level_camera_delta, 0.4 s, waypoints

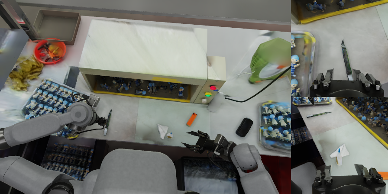R 206 1021 215, -61 70 37, 52 -1 86, 55. L -212 1049 310, 9 97 21, 93 -1 -37, 44. Camera 1124, 1 92 39, 100 -1 0

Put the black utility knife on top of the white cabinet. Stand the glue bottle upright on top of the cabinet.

R487508503499498500499 L512507495495502503499
